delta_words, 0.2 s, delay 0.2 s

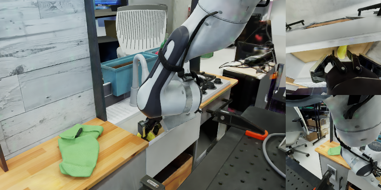R 27 509 750, -21 95 25, -77 0 -64, 51. Camera 437, 0 42 91, 100 0 0

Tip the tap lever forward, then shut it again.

R right 9 up 78 near 1 tipaway 1 ccw 2
